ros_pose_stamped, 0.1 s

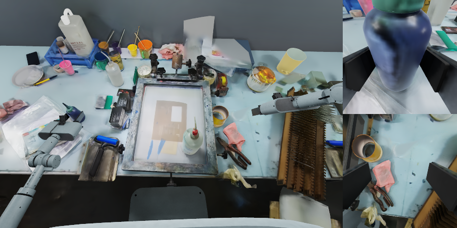R 512 -425 224, 37 3 -93, 10 -99 0, 87. L 615 488 52, 90 -7 -42, -7 -100 1, 64. Base. Head -2 61. Camera 171 -4 827, 49 -3 -87, -3 -100 1
right_pose: {position: {x: 0.5118, y: -0.4253, z: 0.2240}, orientation: {x: -0.980, y: -0.050, z: -0.192, w: 0.008}}
right_gripper: {position: 0.0872}
left_pose: {position: {x: 0.6146, y: 0.4882, z: 0.0516}, orientation: {x: 0.842, y: -0.026, z: 0.538, w: 0.023}}
left_gripper: {position: 0.0636}
base: {forward: 0.0000, left: 0.0000, turn_left: 0.000}
head: {pan: -0.033, tilt: 1.064}

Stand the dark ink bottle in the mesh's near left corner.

right_pose: {position: {x: 0.5117, y: -0.4253, z: 0.2239}, orientation: {x: -0.980, y: -0.050, z: -0.191, w: 0.008}}
right_gripper: {position: 0.0880}
left_pose: {position: {x: 0.6153, y: 0.4878, z: 0.0516}, orientation: {x: 0.842, y: -0.025, z: 0.538, w: 0.024}}
left_gripper: {position: 0.0518}
head: {pan: -0.033, tilt: 1.063}
